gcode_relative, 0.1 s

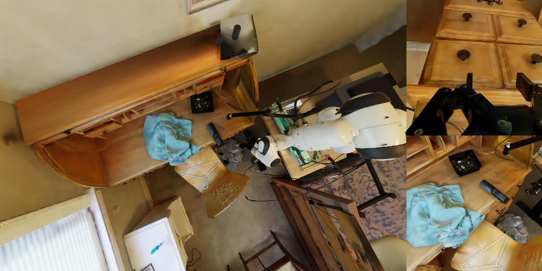R 378 -132 9, 6 -54 -84, 99 13 -1, 64. Camera 720 -140 1063, -6 -14 -99, -93 37 0

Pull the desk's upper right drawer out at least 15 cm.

G91 G1 X-6.6 Y-4.0 Z-7.1 A-1.2 B0.0 C-1.2 S63.4
